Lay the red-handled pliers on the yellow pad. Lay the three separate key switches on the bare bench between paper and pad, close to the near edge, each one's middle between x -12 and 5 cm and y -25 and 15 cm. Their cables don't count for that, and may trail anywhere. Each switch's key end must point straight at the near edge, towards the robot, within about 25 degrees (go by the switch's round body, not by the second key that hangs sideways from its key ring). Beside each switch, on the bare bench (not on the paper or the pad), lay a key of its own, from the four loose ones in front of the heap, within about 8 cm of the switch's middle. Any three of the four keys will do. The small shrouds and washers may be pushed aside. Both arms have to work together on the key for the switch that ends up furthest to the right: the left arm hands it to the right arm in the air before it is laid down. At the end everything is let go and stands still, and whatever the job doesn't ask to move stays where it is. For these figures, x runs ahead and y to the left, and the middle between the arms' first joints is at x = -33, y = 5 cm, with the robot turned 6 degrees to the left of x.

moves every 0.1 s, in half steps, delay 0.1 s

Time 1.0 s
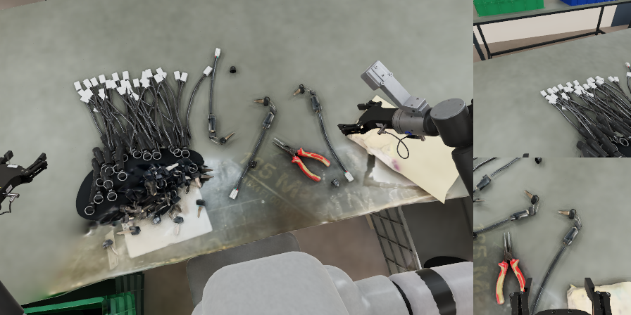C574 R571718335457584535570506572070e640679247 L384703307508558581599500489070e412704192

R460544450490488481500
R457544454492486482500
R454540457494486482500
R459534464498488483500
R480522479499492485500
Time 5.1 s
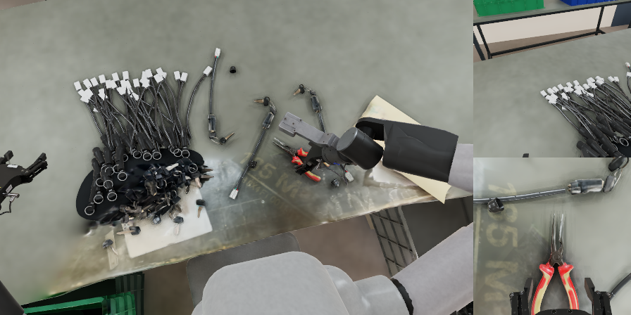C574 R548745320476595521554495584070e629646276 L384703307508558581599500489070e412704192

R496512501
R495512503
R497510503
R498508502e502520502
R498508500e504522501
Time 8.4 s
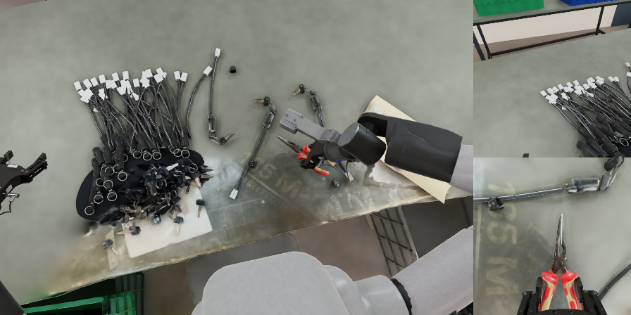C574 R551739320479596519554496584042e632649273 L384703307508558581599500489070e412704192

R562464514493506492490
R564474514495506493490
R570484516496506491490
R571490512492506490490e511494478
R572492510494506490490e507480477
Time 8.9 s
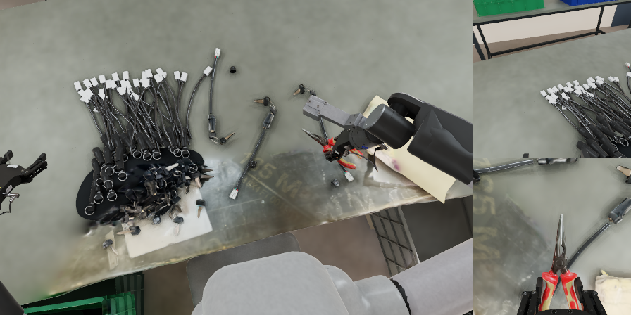C574 R567733322487598514557496582042e637650266 L384703307508558581599500489070e412704192

R575490515498506491490
R572490516497506493490
R572492516498506498490
R572492516
R566492515502506500490
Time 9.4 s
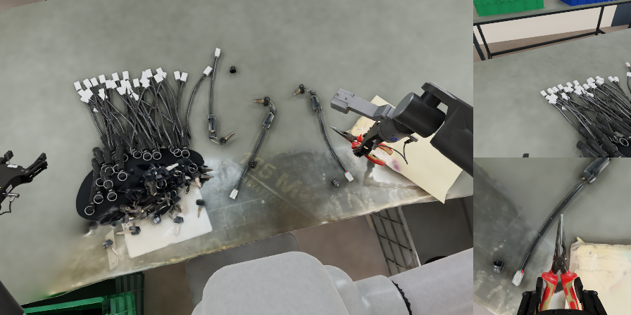C574 R588732325494599510559496581042e640647258 L384703307508558581599500489070e412704192

R564492518505508505490e506462464
R567488523508506508490e496420464
R589488524510508502490
R582502516509508504490
R577510513509506506490
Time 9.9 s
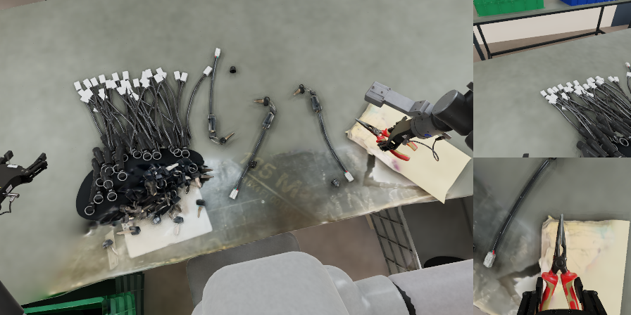C574 R602732329488598515562496578042e641640250 L384703307508558581599500489070e412704192

R569512511507506508490
R550508507503506505490
R530520503
R516530502e508524500
R513534499500502502490e508526500
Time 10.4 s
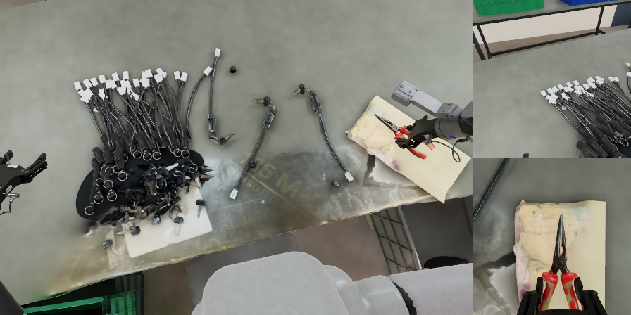C574 R614735331484597520565495576042e640637247 L384703307508558581599500489070e412704192

R506524499
R508518502
R508516502
R508516500
R508516500500500500490
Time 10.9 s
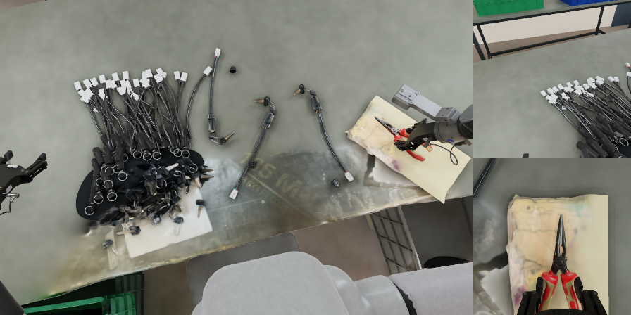C574 R615740332483596520565495576042e641641247 L384703307508558581599500489070e412704192

R507518497
R509518498
R507512497
R504506499
R502504498
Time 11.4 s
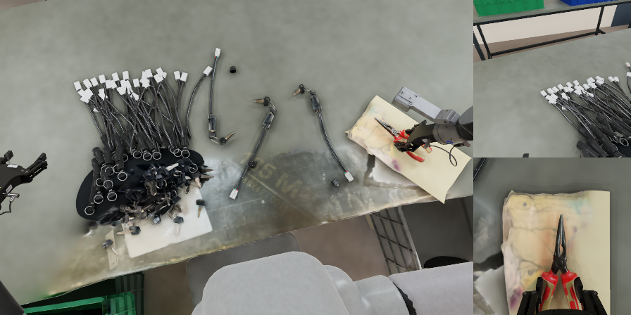C574 R616743332483596521565495576042e641642248 L384703307508558581599500489070e412704192

R503504497
R503504497
R502504498
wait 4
R500500500502500500518
R500500500502500500518
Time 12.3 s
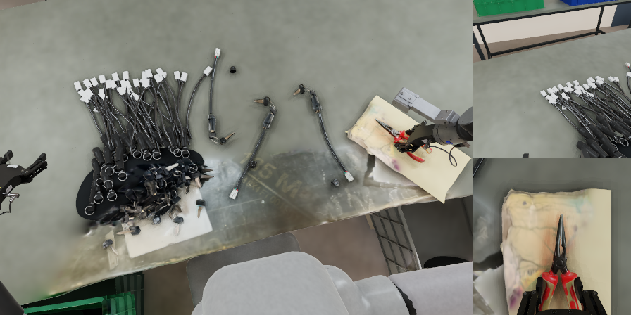C574 R617743332483596521565495576043e641642248 L384703307508558581599500489070e412704192

R500500498500500500515
hold
hold
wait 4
R485460501503506503500
R471422502505512505500
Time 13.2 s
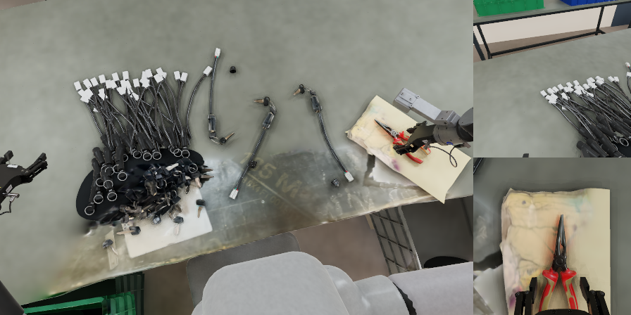C574 R615741331482596522567496574058e641641247 L384703307508558581599500489070e412704192

R454434504509518506500
R437460507512524509500
R448482497508516508500
R447488498508516508500
R436492502510524510500e509526488
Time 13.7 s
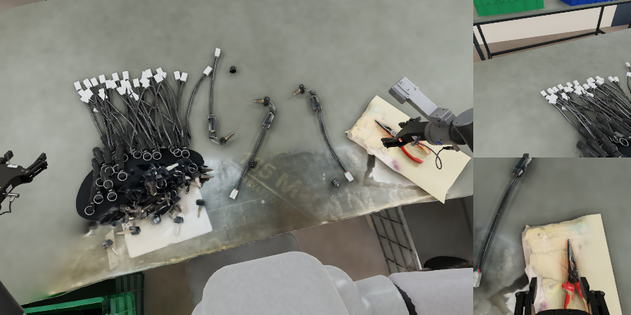C574 R603731332481592533580495560058e641638241 L384703307508558581599500489070e412704192

R445496498506516510500e508526492
R443496500508514512500
R436496504510522512500
R443500498506516510500
R441500499504514509500
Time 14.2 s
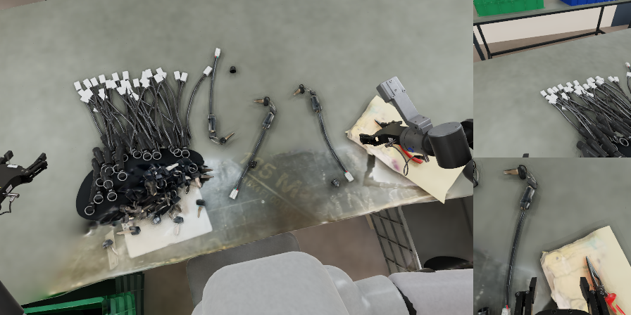C574 R588730333479588543590500544058e643643242 L384703307508558581599500489070e412704192

R434502504506522510500
R432502503506516510500
R432502503504516509500
R429502507504522509500
R423502503502518511500
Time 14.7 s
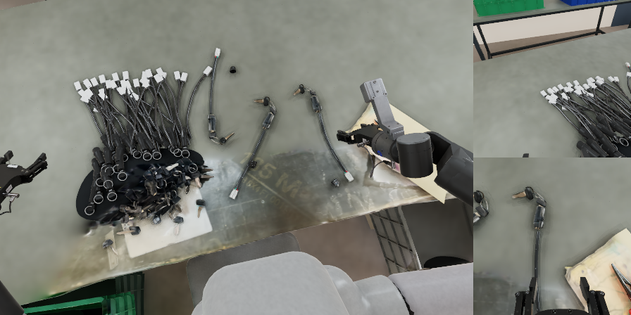C574 R574731334484584551597504524058e642653250 L384703307508558581599500489070e412704192

R423502503502516511500
R422502509502520509500
R419504505502520509500
R417504506502518509500
R417506506500520508500
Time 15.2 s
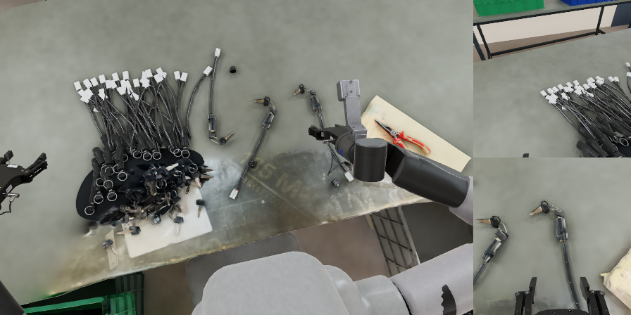C574 R557732336490582556599510504058e636670265 L384703307508558581599500489070e412704192

R420506509500520508500
R418508508500520508500
R420508511501522506500
R432496522504522501500e417390615
R455486527509514498500e433414581
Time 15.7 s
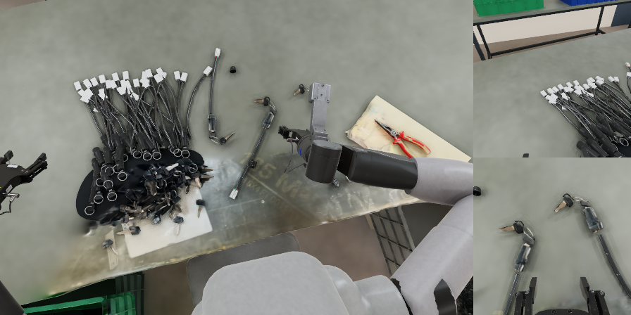C574 R538736336495584554597516483058e621675284 L384703307508558581599500489070e412704192

R463484527509510496500e440438556
R466496515504512499500
R465498511504508501500
R472498508502506500500
R478500505500506500500
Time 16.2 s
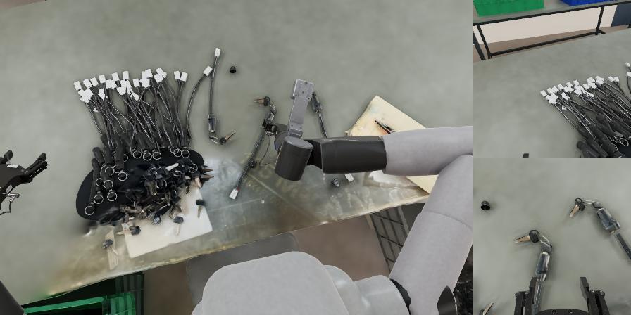C574 R531735339501582558596516476058e608663296 L384703307508558581599500489070e412704192

R482498506502506500500
R485500505
R487502505502504500500
R487502503
R487500503500504500500
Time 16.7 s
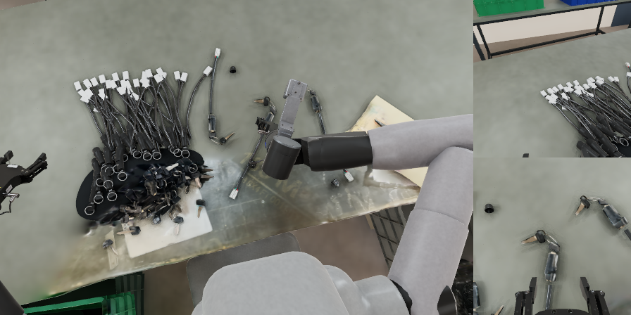C574 R527735340503581558594517472058e601660300 L384703307508558581599500489070e412704192

R489500504
R495498505
R500500502
hold
hold
R499518512496500499484
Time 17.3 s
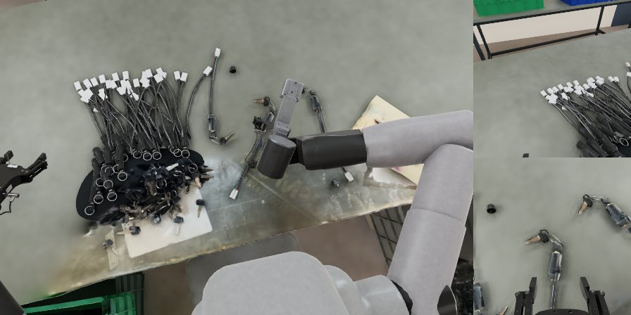C574 R525735340504581558594517470058e599659301 L384703307508558581599500489070e412704192

R501534523492498498484
R500526516494500499490
R501522515
R497526516498498500500
R501528515
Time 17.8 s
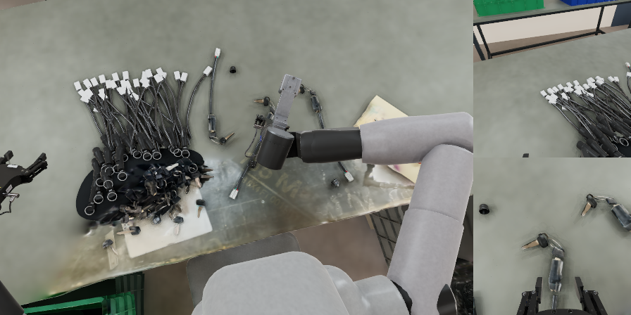C574 R525742345504583555594515470043e598662301 L384703307508558581599500489070e412704192

R501518506496500499500e502524498
R501514506e502524498
R498516508
R500516508
R499512506
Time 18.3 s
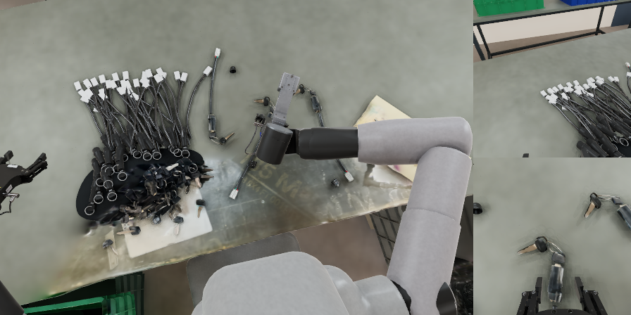C574 R526745347504584554594514470043e598665301 L384703307508558581599500489070e412704192

R499512506
R501512506
R501514506e503520497
R499510504e503518497
R500506498
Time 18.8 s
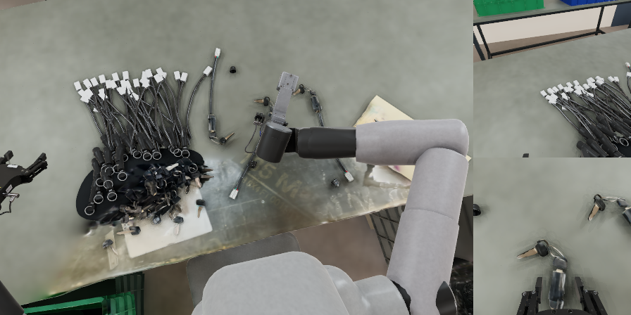C574 R526748349504584554594514470043e598667301 L384703307508558581599500489070e412704192

hold
hold
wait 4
R500500500500500500460
R500500500500500500460
R500500500500500500472
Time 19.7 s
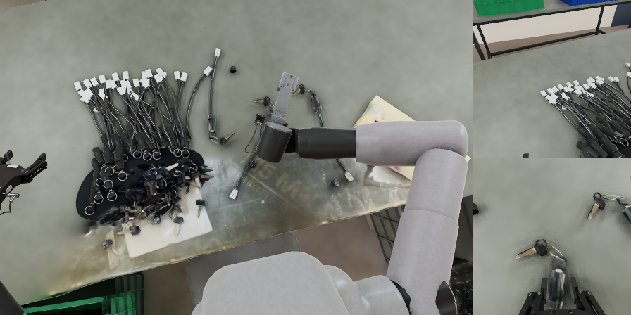C574 R526748349504584554594514470018e598668301 L384703307508558581599500489070e412704192

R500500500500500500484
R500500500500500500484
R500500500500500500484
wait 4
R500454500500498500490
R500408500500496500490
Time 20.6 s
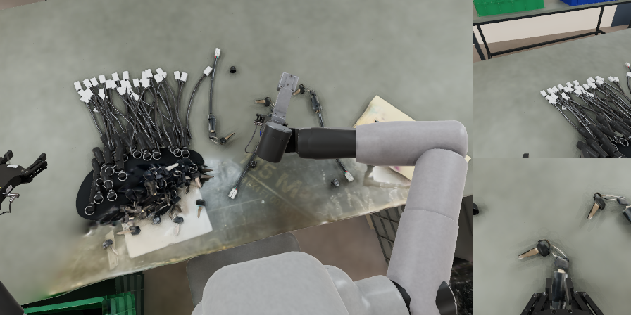C574 R527747348505585552595513470018e599667300 L384703307508558581599500489070e412704192

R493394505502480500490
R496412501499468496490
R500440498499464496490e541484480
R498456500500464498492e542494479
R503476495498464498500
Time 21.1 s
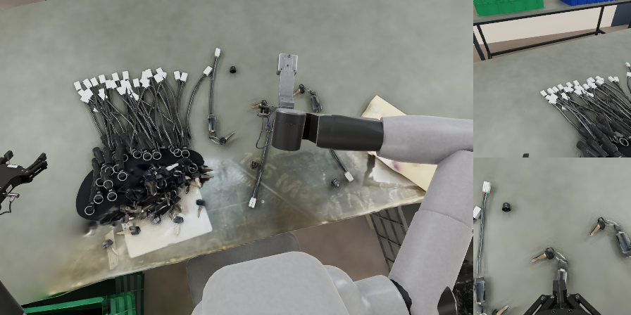C574 R526728347494586551600509497000e606660297 L384703307508558581599500489070e412704192

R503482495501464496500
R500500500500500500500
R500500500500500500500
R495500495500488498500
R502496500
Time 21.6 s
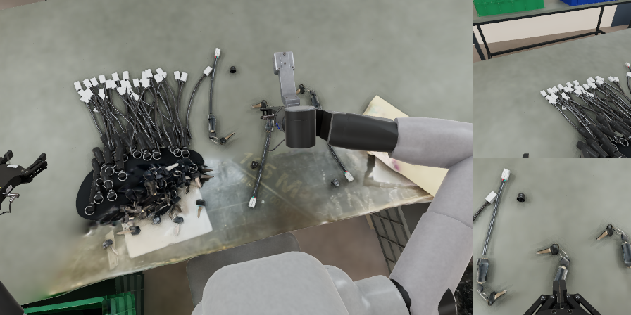C574 R526726347488586550599508511000e611659295 L384703307508558581599500489070e412704192

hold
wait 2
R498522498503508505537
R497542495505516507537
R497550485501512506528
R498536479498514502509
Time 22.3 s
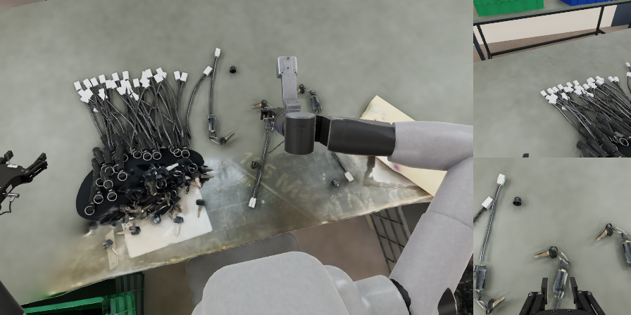C574 R526730347488584553599511504032e610661295 L384703307508558581599500489070e412704192

R501524476496516499500
R497518477496514499500
R497514485498508500500
R499510485498506498500
R501508486497508497500
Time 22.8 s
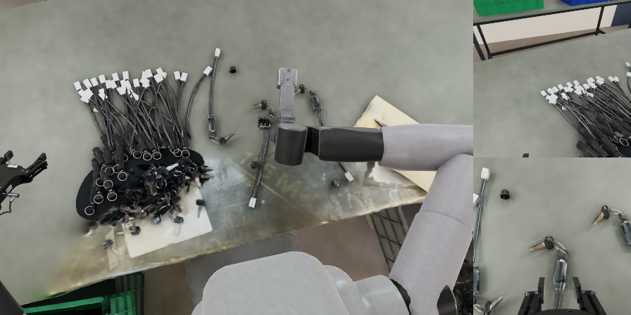C574 R526735342496585553599511491037e607664297 L384703307508558581599500489070e412704192

R497508485497508497500
R499506485498510498500
R501506488498510498500
R500504490498506498500
hold
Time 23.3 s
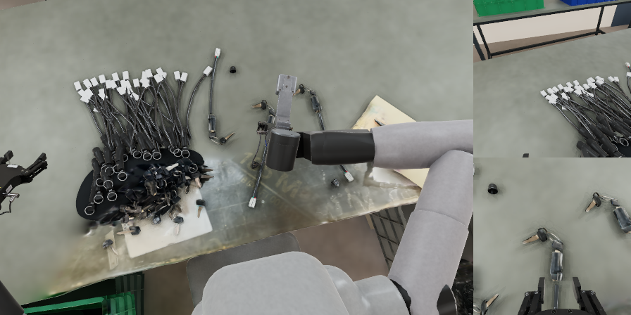C574 R526737339501586552598508484037e603663299 L384703307508558581599500489070e412704192

hold
hold
hold
R502518511498500500500
R503536521496500499500
R505542522
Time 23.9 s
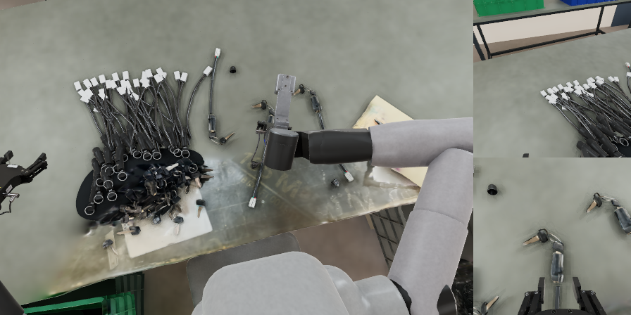C574 R526738340501586551598508484037e602662299 L384703307508558581599500489070e412704192

R505536515497500497500
R501530513
R500518508
R501514506
R500514508
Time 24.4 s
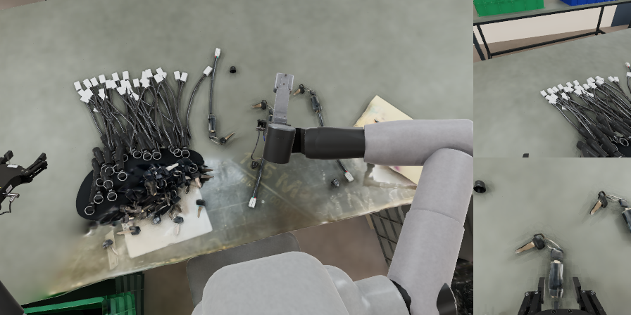C574 R527745344502587550598507484037e601665300 L384703307508558581599500489070e412704192

R501516506
R501514506e503518497
R501514506e503518497
R501516504
R501512506
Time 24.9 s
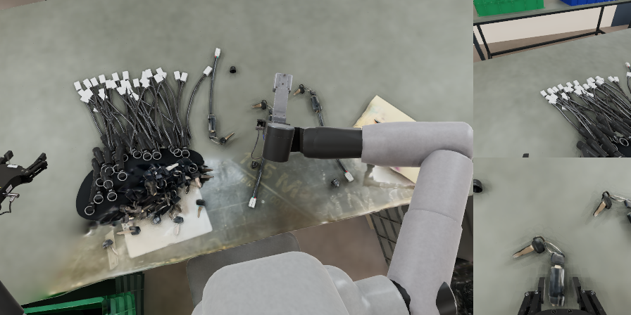C574 R527749346503587550598507484037e600668300 L384703307508558581599500489070e412704192

R499508504
R500504500
hold
hold
R500502500500498500463
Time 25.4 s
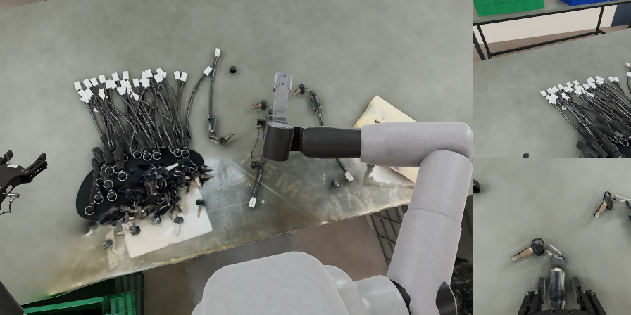C574 R527749346503587550598507483037e600668300 L384703307508558581599500489070e412704192

R500502500500498500463
R502502500500500500477
R500502498498500500482
R500502498498500500482
R500502498500500500482
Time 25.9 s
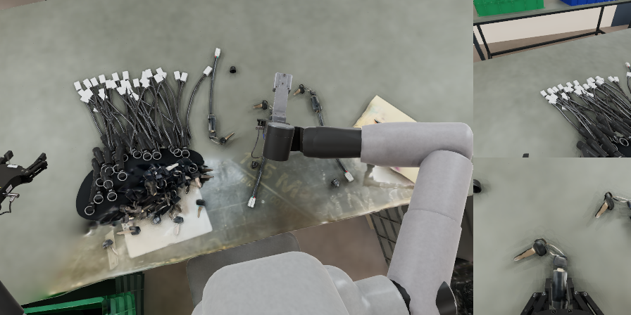C574 R527749346502587550599507484019e600667300 L384703307508558581599500489070e412704192

hold
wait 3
R500454500
R500408498498498500490
R492390507502482500490
R492404507502468500490
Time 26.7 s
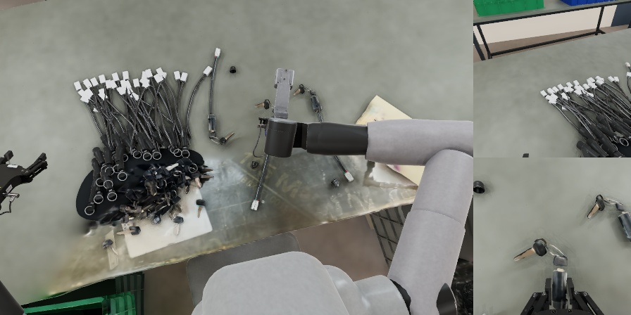C574 R527738345501588547599504490019e603664299 L384703307508558581599500489070e412704192

R496434501500464500490e539480480
R498450502502464500490e537488480
R498466498502464498490
R498470498502464498490
R498474498504464499490
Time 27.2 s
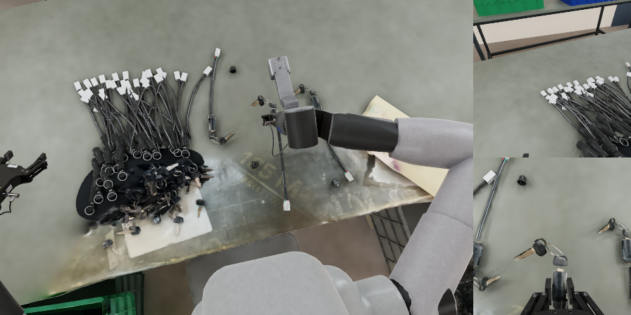C574 R527729342488589544598502521019e611659294 L384703307508558581599500489070e412704192

R500478498504464499490
R499484496504464499490
R501484496506466499490
R501488494506464499490
R501490496508464500490
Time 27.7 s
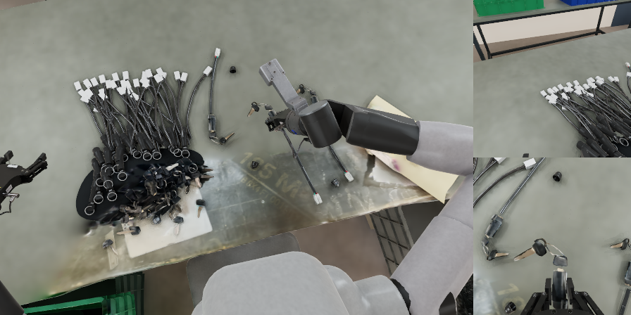C574 R526726340473588539583500556019e619658289 L384703307508558581599500489070e412704192

R501490496508466500490
R500492492508466500490
R500492492510466500490
R500494492510464500490
R500494492509464498490
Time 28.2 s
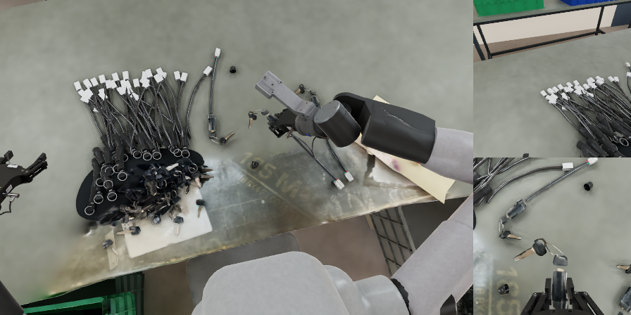C574 R526725337461585535559494581019e624658284 L384703307508558581599500489070e412704192

R500494490509466496490
R500494490511466496490
R500494490511466496490
R498494489511466496490
R498492489511466496490
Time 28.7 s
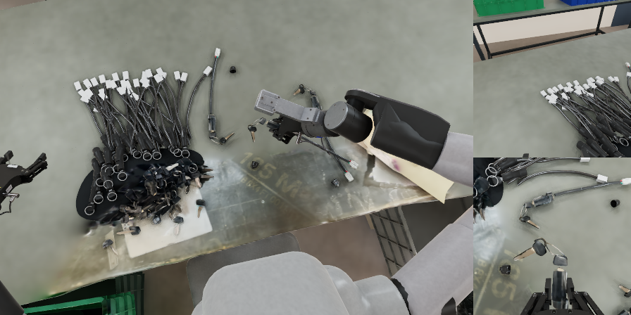C574 R526726333454585528529485594019e627657281 L384703307508558581599500489070e412704192

R499492487511466494490
R499492487511466494490
R497492485511464494490
R499494487510466492490e500500500
R499494487510466492490e497502503
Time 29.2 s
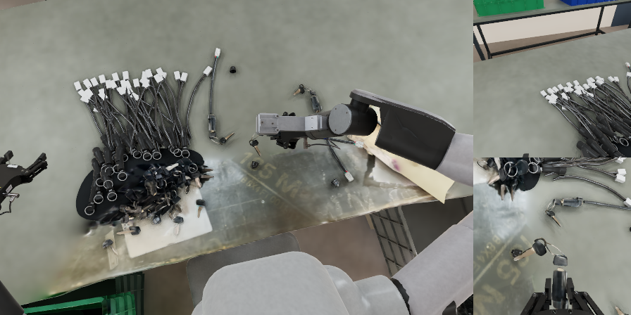C574 R526726329452586520499477597019e628655280 L384703307508558581599500489070e412704192

R495494485508466492490
R496496483507466489490
R495494487508464492490
R495494485506464491490
R498496483507466489490
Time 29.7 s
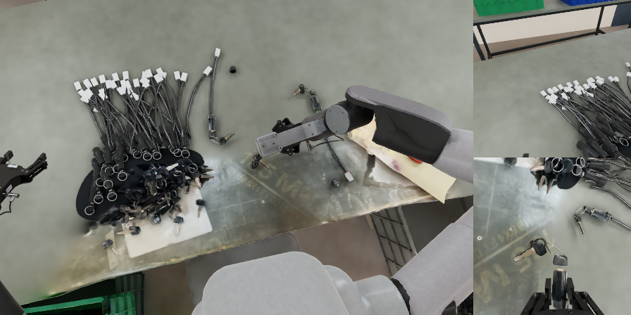C574 R525727323455589509465474590019e626654282 L384703307508558581599500489070e412704192

R495496485505466489490
R496496483503464488490
R495496485503464488490
R496496483501466488490e474496523
R496496481501466488490e472494525
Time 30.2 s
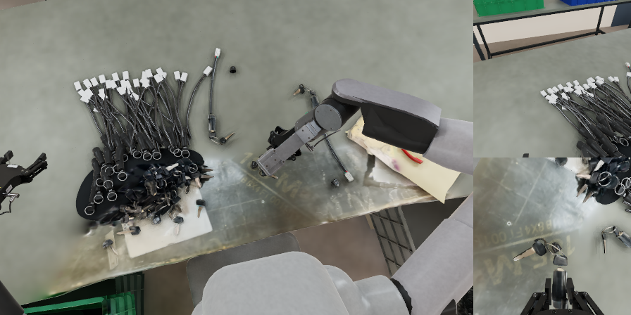C574 R525728316466594495433480571019e620651287 L384703307508558581599500489070e412704192

R494496480498464489490
R496498481497464487490
R496498483497466487490
R494500480494466489490
R494502480494464490490
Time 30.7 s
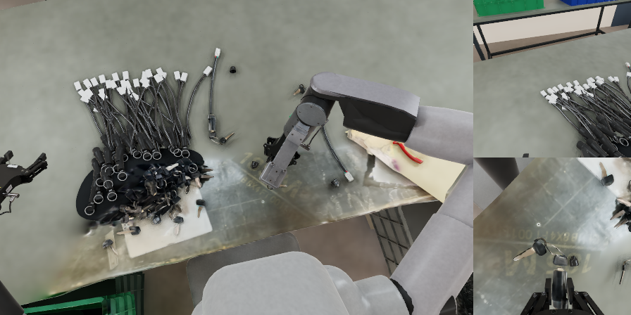C574 R525728309480596481412491547019e611648293 L384703307508558581599500489070e412704192

R495504478492464492490e452468522
R497506477490466492490e449464519
R499506485492466492490
R496508483489466493490
R495516478487466495490
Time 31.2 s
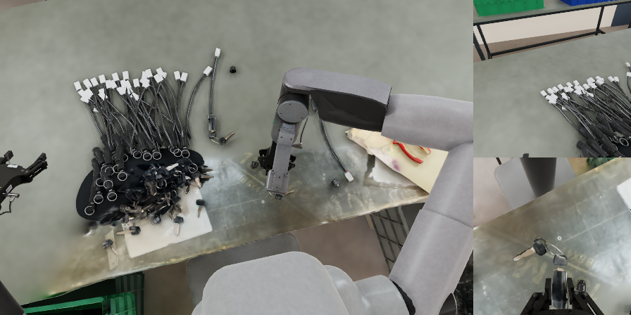C574 R525731302496594467401501516019e599645299 L384703307508558581599500489070e412704192

R495520476486466497490e443486518
R495532474484468497490e437488517
R500538482487466495490
R498542489490478498490
R497540495496494499490
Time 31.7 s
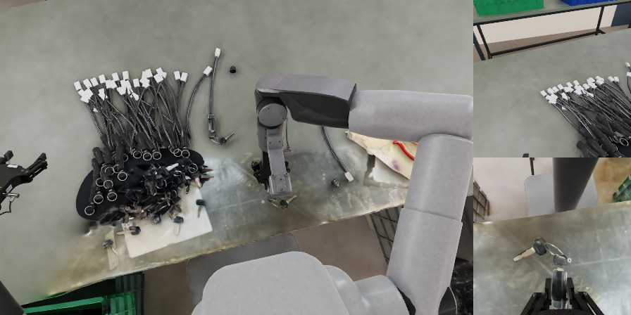C574 R524739296509589455401504488019e587645303 L384703307508558581599500489070e412704192

R498534500500498500490e471488502
R498526500e467476501
R501516506
R499512506500498500490
R497512503
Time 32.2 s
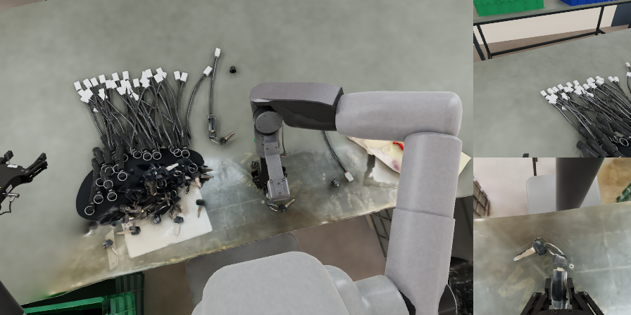C574 R524746295510588454401504487019e581646304 L384703307508558581599500489070e412704192

R499512504e478486499
R497510503e476482499
R501508506502496498490
R497506505
R497502503
